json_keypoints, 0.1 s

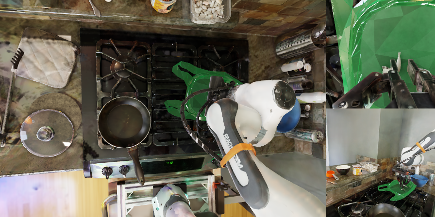R 478 -148 96, -1 0 -100, 98 -17 -1, 23. Camera 452 209 770, -1 -21 -98, 0 -98 21
{"arm": {"points": [478.3, -148.2, 215.9, 456.6, -144.0, 96.1, 498.6, -151.4, 95.8]}}

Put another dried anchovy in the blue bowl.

{"arm": {"points": [478.9, -146.7, 201.7, 458.4, -142.9, 81.6, 500.4, -150.3, 81.8]}}
